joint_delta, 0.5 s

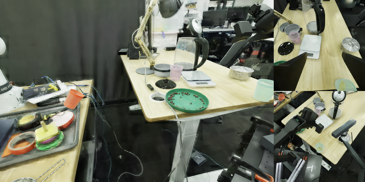R joints -2 67 69 -44 2 0, 336 -14 249, 75 -5 -66, -5 -100 2, 78. Camera -156 554 337, 86 -18 -48, -21 -98 -2

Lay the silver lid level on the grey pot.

R419480218766559557482
